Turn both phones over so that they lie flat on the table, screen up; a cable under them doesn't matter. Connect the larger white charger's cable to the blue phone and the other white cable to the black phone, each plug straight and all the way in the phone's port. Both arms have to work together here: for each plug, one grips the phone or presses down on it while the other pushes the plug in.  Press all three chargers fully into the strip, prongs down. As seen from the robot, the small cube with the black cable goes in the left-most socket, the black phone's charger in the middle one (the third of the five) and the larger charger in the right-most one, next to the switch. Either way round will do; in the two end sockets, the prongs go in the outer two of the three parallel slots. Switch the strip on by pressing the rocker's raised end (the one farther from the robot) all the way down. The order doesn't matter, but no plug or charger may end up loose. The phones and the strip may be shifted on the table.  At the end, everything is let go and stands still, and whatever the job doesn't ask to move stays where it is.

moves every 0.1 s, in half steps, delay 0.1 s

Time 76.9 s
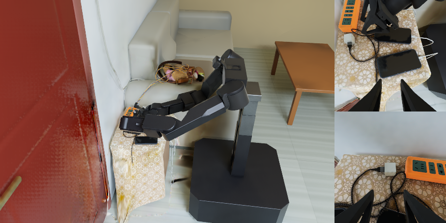C535 R445796647420560504504499600047e547767685 L457780604518571568597499476029e504719537

R472510502497498494500 Le492474501
R476508499497498494500 Le492472501
R483510496 L501504490494502501500
R489512491497498496500
R492512485496496497500 L503504504
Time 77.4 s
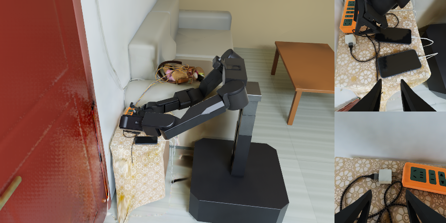C535 R439798650422562503502498600052e542763686 L456779604517571568597499476029e503716537

R492510483496496497500 L502506502
R490506485496496497500 L504504501e495482505
R492506483496498497500 L502504500e495478505
R496504482 L499500492
R503506477 L494490499
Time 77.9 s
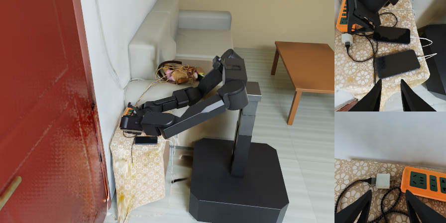C535 R435798651423563502500498600052e540761686 L457781604519571568597498476029e502715538

R505506475 L496492503
R505506477 L498496502
R505506477 L498498502
R505506479 L502500502
R506506481
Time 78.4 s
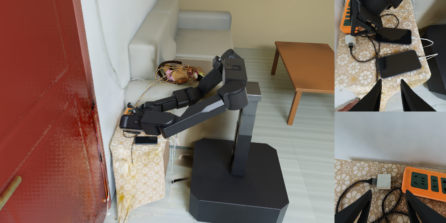C535 R435798650423564501500498600052e540761685 L457779604518571569597499476029e502713538

R505508491
R504506497
R502504500
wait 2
R484510498
R467518496500502500500
R458526500502506498493
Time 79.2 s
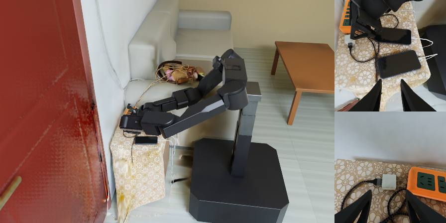C535 R434801648423564500500500600052e539761683 L457779604518571569597499476029e502713538

R450514503500506500493
R469520506 Le495486505
R487530512 Le495484507
R497528510 L499502496
R501520508
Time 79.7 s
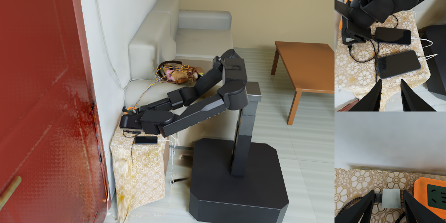C535 R427806648423564501502500600045e532756676 L457780604518571568597498476029e502712538

R496504501
R498504502
R498506502
R501506504
R501506504502502498470 Le497486506
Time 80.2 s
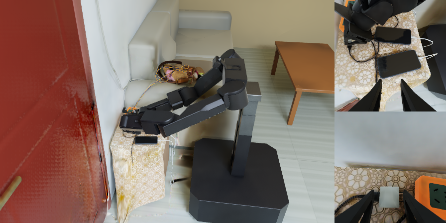C535 R426807648423563501502500600045e532755675 L457780604518571568597498476029e502711538

R501504504502502498470e495492505 Le497486504
R501504504502500498482
R503504506506498499487
R501504508504498499487
R501502504502498500487
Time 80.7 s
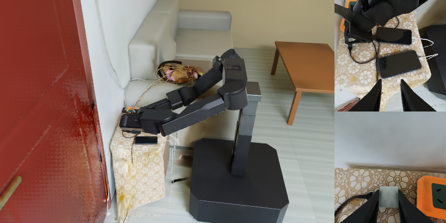C535 R426807647423564501503502600028e531754675 L456779604517571569597499477029e501710539

R501480504
R503462506498500500490
R500452502480498505490
R502460498464496505490
R510476501458498500490
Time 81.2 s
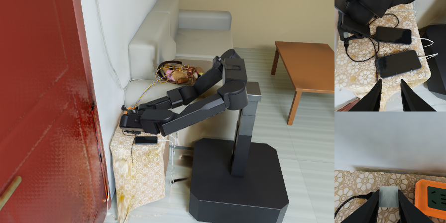C535 R426801646424565495500508600028e532755679 L457780604518571568597498477029e501710539

R509478509460500499490
R507472509460500501490 Le497486504
R507470507460500501490 Le497484506
R507472507460500501490 L499498494
R507474509460500501490 L498494500
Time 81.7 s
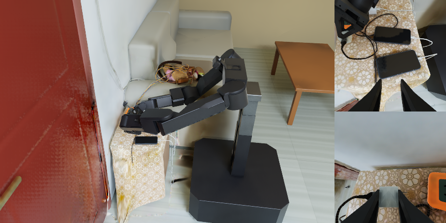C535 R429797644427561470498542591028e537759684 L457780604518571568597498476029e501709540

R507474509460502501490
R508474511460502501490
R508474511460500501490 L486490518502492500500
R508476513460500499490 L475478538504484501500
R506478515460502499490 L467476543502482502500
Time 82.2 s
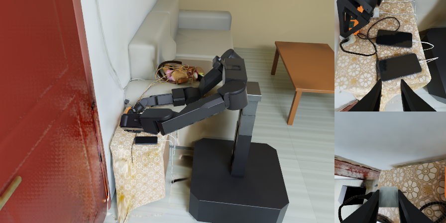C535 R432792642428547448497571570028e541762686 L456778606515570570598498480029e501708540

R508482515462502499490 L473474554506484501500
R512490513461500495490 L472474562506484501500
R511492511459500495490 L474474560506484499500
R507488509459500497490 L473474558504484501506
R509488507459500497490 L473474558504484501506
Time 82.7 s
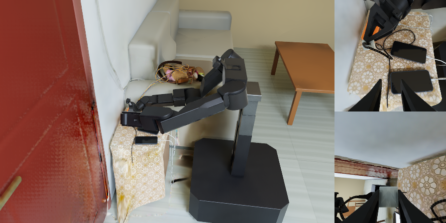C535 R434786644431528433497591541028e544764686 L448772617503568574600499497029e500708543

R508488503459500495490 L478470559506484501505
R509488495461500497490 L482472563506488501500
R505492493473502497490 L497480551504496499500
R505492495475500497490 L496490547504496499500
R507486495471500498490 L491494540504494499500
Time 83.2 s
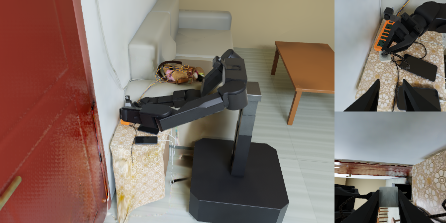C535 R436783644432510427498599515028e545766684 L442767626492566575599500510035e499708547

R504488497472502500490 L495496539
R503492494482500500490 L498500531502498500500
R501502496492500497490 L495508521
L494512513
R498494500 L496516517
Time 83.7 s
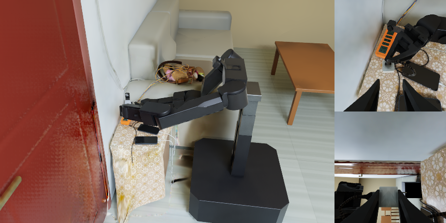C535 R437782644433501425499600502028e545767682 L441766632490564576599501512035e498709550

R498494500 L498522518
R498494500 L500524516
R498494498 L500524514
R499496496e499498508 L499522508
R500496498e499498508 L501520506
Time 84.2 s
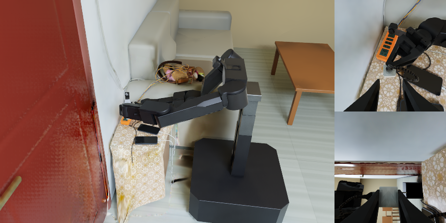C535 R436781644433499426499600499028e545767682 L440766635490564577599502512035e498709553

R504504497506498501490 L500518502
R501502504 L503518504
R501500504 L503518504
R501500504 L504518503
L504518501
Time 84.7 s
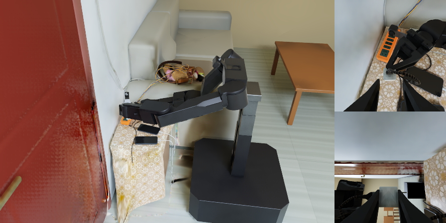C535 R436781643433499426499600499028e545766682 L440767636489564576599501513035e498709554

R501502504 L504514497
R501500506 L502506498
R501500504
hold
hold
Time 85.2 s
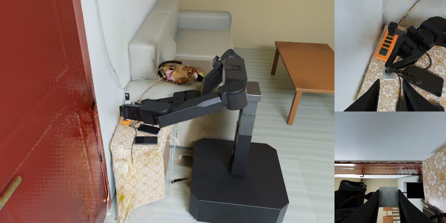C535 R437781643433500426500600500028e545766682 L440769636490564576599501513035e498710555

hold
L493512509504500499500
L490520517506498501500
L490524517
L500520516
L495514511
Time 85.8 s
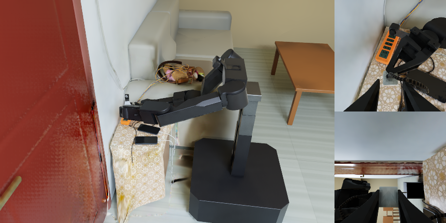C535 R437781643433500426499600500028e545767682 L439772639489562578599501513035e497712559

L496510513
L498512514
L498514514
L499510508
L501508508
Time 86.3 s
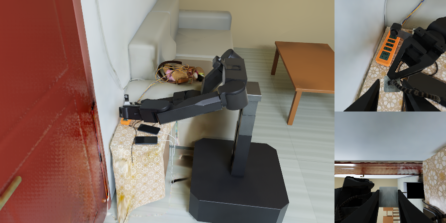C535 R437781643433500426499600500028e545767682 L438774642489562578599501514035e497712565

L501508506
L501508508
L503506508
L503504506
L501502504
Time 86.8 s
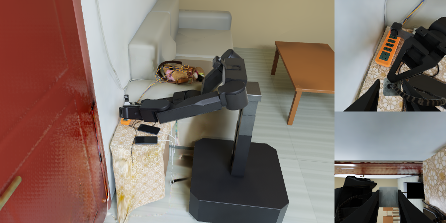C535 R437781643433500426499600500028e545767682 L438775642489562578599501514035e497713567

L503502504502500500465
L503502504502500500465
L504502501502502500480
L500502500500500500486
L498502500500500500486
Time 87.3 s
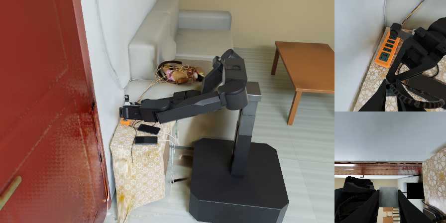C535 R437781643433500426499600500028e545767683 L438775643489561578599501513015e497713567

L500500500500500500486
hold
hold
hold
hold
R500498500500500500514
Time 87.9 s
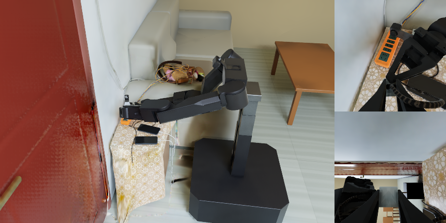C535 R437782643433500426500600500028e545767683 L438775643489561578599501513014e497713567

R500498500500500500509
R498498500500500500507
hold
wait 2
R515502518500500500508
R529502533500500500508
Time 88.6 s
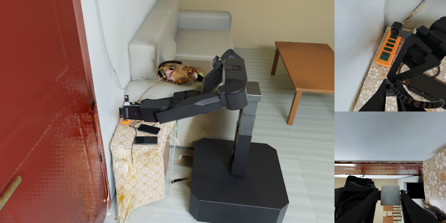C535 R437781643433500426500600500038e546767683 L438776643488562578599501514014e497713567

R534502542500502502505
R520500532
R513496524500502502509
R513494522500500500509
R516498528500502500506
